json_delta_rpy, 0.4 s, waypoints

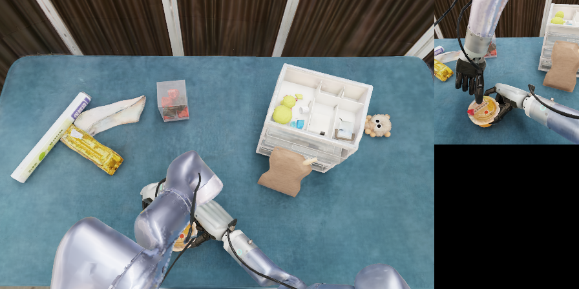R 303 72 31, -41 84 -35, 90 44 1, 57, tips -26 91 125, -39 137 139, -37 82 86, -50 86 73, -62 84 60. L 312 95 77, -70 -27 -66, 56 38 -74, 44, tips 4 94 120, 22 132 142, 25 85 86, 40 87 72, 54 84 62. Camera 232 -14 857, 36 0 -93, 4 -100 1

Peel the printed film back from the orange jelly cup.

{"right": {"position": {"x": 0.0, "y": -1.9, "z": -2.6}, "rotation": {"roll": -0.4, "pitch": 0.2, "yaw": 0.0}, "grip": 0.11, "thumb": {"thumb_x": -0.1, "thumb_y": -0.2, "thumb_z": 0.2}, "index": {"index_x": 0.0, "index_y": -0.3, "index_z": 0.0}}, "left": {"position": {"x": -6.2, "y": -7.0, "z": 12.6}, "rotation": {"roll": -0.4, "pitch": 0.1, "yaw": 0.1}, "grip": 0.45, "thumb": {"thumb_x": -0.2, "thumb_y": 0.5, "thumb_z": -0.8}, "index": {"index_x": 0.0, "index_y": 0.6, "index_z": 0.1}}}
